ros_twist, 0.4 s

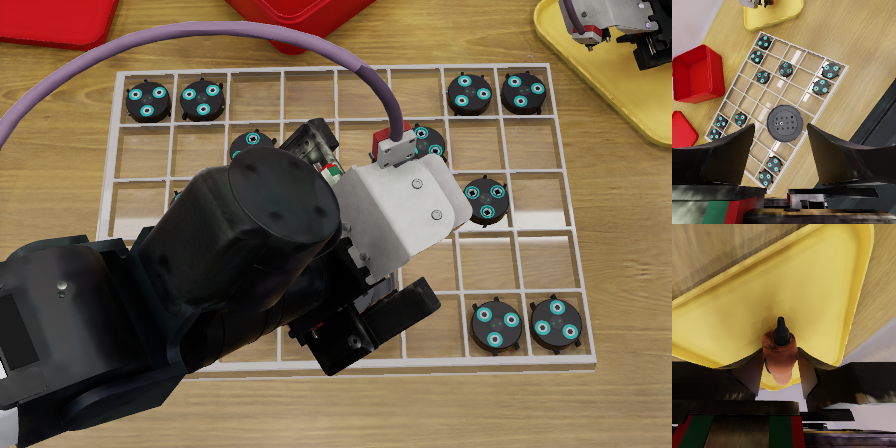R 545 -328 25, 22 12 -97, 92 29 25, 50. L 228 1 171, 57 -59 -57, -80 -54 -24, 85. Camera -1 -3 698, 43 3 -90, 3 -100 -2

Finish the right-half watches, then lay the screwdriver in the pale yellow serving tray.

right_twist: {linear: {x: -0.001, y: 0.001, z: 0.003}, angular: {x: 0.00, y: 0.00, z: 0.00}}
right_gripper: {position: 0.038}
left_twist: {linear: {x: -0.001, y: 0.001, z: 0.000}, angular: {x: 0.00, y: 0.01, z: 0.00}}
left_gripper: {position: 0.085}
